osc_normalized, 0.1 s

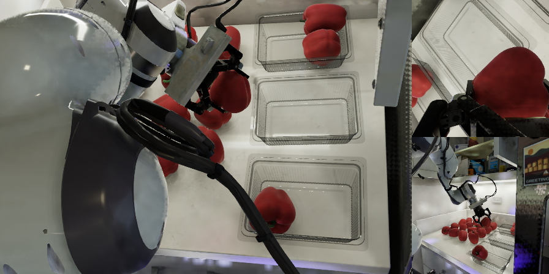R 555 -99 154, 8 -51 -86, -59 67 -45, 76. Camera -34 -200 848, 57 18 -80, 1 -98 -21

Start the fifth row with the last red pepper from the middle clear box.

[-0.023, 0.078, 0.017, 0.000, 0.000, 0.000, 0.20]
